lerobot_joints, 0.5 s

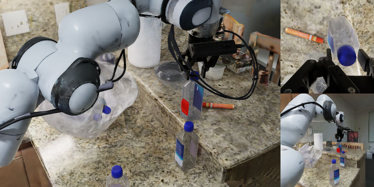R joints 1 32 11 -62 0 100 -60, 728 131 288, 7 11 -99, -94 34 -3, 51. Camera 60 -622 886, 43 71 -56, 86 -52 0
{"j1.pos": 1.1, "j2.pos": 32.3, "j3.pos": 10.7, "j4.pos": -62.0, "j5.pos": 0.5, "j6.pos": 99.7, "j7.pos": -59.8, "grip.pos": 57}

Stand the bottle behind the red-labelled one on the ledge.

{"j1.pos": 0.9, "j2.pos": 31.9, "j3.pos": 10.8, "j4.pos": -62.4, "j5.pos": 1.1, "j6.pos": 99.7, "j7.pos": -60.2, "grip.pos": 56}
